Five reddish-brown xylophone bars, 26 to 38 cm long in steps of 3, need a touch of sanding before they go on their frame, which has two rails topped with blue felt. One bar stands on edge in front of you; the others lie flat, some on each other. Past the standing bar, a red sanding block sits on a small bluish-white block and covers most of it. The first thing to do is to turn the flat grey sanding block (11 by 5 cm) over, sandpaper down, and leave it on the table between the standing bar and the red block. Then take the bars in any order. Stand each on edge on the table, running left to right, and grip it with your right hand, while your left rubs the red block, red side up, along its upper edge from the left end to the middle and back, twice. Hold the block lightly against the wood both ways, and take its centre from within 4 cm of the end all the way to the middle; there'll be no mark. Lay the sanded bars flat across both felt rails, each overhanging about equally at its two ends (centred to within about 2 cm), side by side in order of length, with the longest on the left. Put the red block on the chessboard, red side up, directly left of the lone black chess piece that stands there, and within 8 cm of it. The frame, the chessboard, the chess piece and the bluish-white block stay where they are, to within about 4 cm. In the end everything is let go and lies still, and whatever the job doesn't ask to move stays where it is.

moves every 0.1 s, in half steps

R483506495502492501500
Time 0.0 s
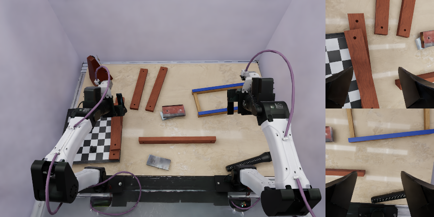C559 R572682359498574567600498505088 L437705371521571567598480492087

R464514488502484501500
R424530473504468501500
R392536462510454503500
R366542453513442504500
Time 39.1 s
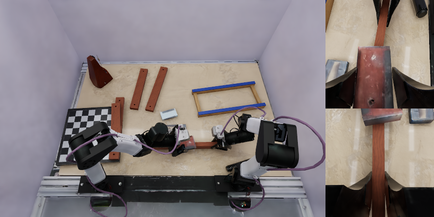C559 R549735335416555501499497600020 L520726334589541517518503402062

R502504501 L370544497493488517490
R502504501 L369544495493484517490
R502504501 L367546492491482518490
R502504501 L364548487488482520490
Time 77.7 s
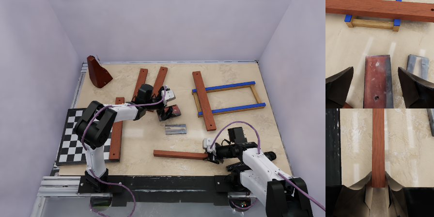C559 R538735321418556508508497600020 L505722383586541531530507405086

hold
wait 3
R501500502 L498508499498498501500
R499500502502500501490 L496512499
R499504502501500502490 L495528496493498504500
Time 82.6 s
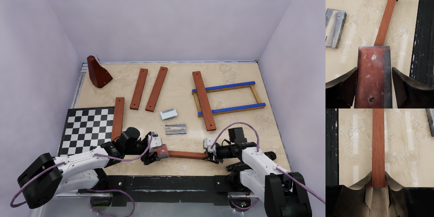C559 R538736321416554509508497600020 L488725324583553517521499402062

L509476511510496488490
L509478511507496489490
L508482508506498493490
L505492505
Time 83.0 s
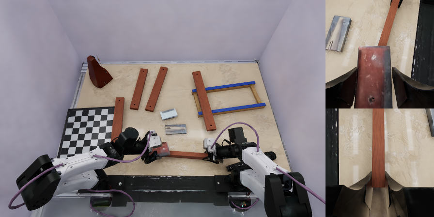C559 R538736321416554509508497600020 L489722325585549521523501403062

L501496502
hold
hold
hold
L503506505503500497490
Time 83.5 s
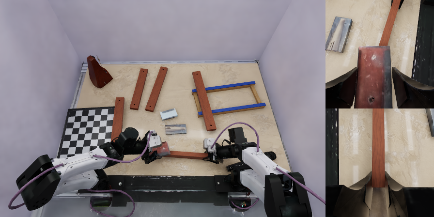C559 R538736321416554509508497600020 L489722325585548521523502403062

L506512510506500493490
L500534506503498497490
L491554502498498501490
L500540500
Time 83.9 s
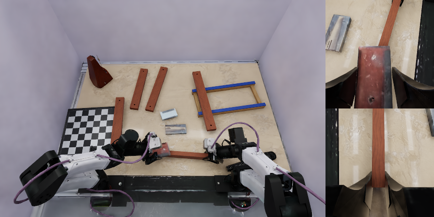C559 R538736321416554509508497600020 L489725326586546522523503403062

L512518501498502501490
L531514494495506505490
L548510490494510507490
L565512489494512507490
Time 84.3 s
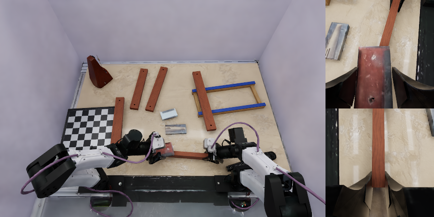C559 R538736321416554509508497600020 L495725325588545519519503402062

L572510489494512507490
L572512493495510505490
L572514493494508507490
L571516497494506507490
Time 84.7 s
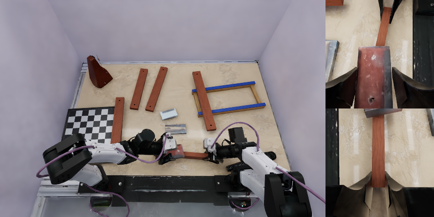C559 R538736321416554508508497600020 L507725324589545512512503401062

L571516497494504507490
L571518497496504507490
L571520497496504507490
L559520498496504507490
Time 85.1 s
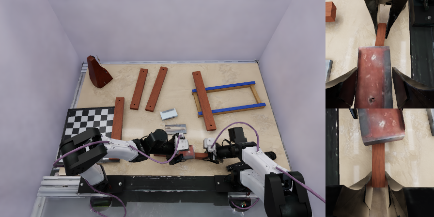C559 R538736321416554508508498600020 L519725323589545508508503400062

L546520500496502507490
L510524501496502507490
L482526503498500508490
L447530504498498508490
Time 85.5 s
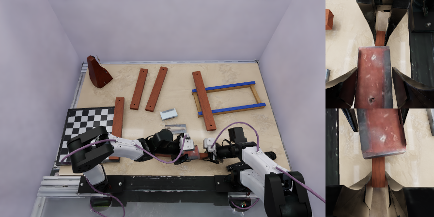C559 R538736321416554508508498600020 L523725323589544507507503400062

L418536504495496509490
L391542505495492511490
L381544504494490515490
L380546500493490517490
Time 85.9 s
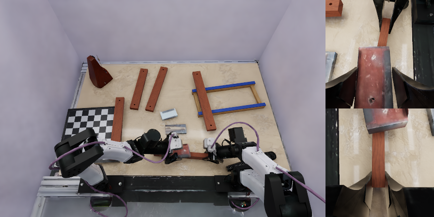C559 R538736321416554508508498600020 L511725324590541512512503401062

L379550496492488521490
L377552495490488520490
L378552491490486522490
L394546492490488520490
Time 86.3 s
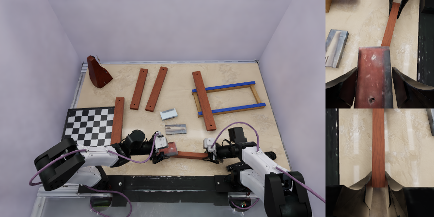C559 R538736321416554508508498600020 L496725326589541521521503402062

L411540490490488520490
L453532489489496518490
L487526488490504514490
L525520486492510512490
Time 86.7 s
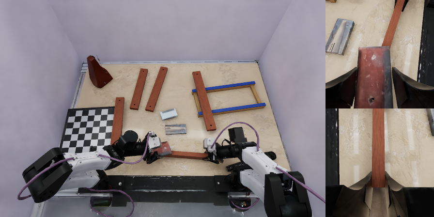C559 R538736321416554508508498600020 L491725327587542524525503403062

L551516487493514511490
L568516486495516511490
L572516489495514509490
L569518492496510507490
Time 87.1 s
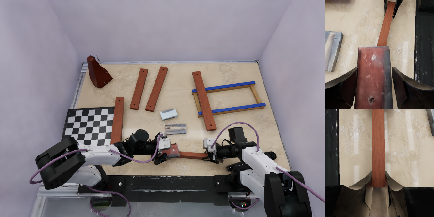C559 R538736321416554508508498600020 L502725324588544515515503401062

L568518494496508507490
L568520496495506509490
L568522496495504509490
L568524496495504509490
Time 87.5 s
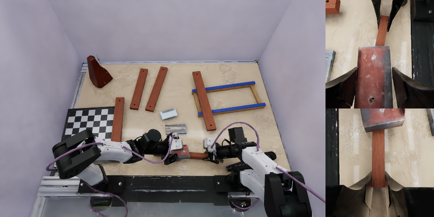C559 R538736321416554508508498600020 L514725323589544510510503401062

L567524498495504509490
L556524499495504509490
L544524500495502511490
L508528500497502510490
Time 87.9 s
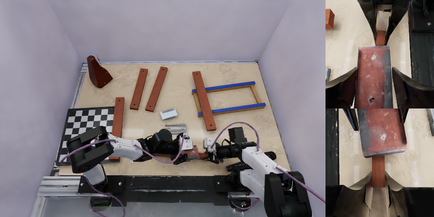C559 R538736321416554508508498600020 L523725323590543507507503400062

L481530501497502510490
L443536503497498510490
L414540503495496509490
L387546504494492513490
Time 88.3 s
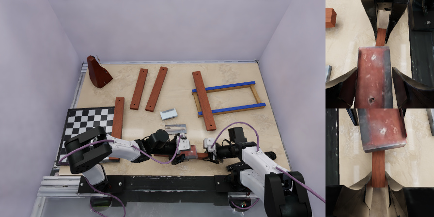C559 R538736321416554508508498600020 L521725323591541508508503400062

L379550504493490517490
L380550500493490519490
L378554498492488521490
L375554495492486523490
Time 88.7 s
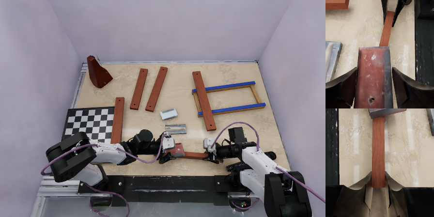C559 R538736321416554508508498600020 L504725325590540516516503401062

L375556493490486522490
L387560488487486525490
L400566485484488527490
L427550478482494528490
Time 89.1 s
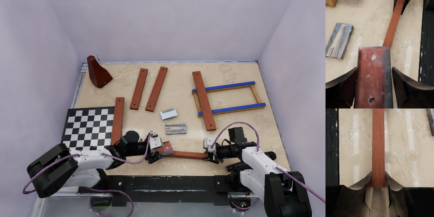C559 R538736321416554508508498600020 L492725327588540524524504403062

L443536474479498530490
L462506479485500523490
L479478492492502514490
L488480499495502511490
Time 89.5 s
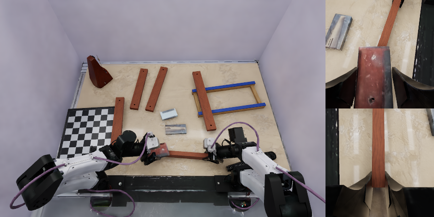C559 R538736321416554508508498600020 L488723325586545523525502403062

L495486505498502508490
L494500500496502507490
L494506500496502507490
L497502503
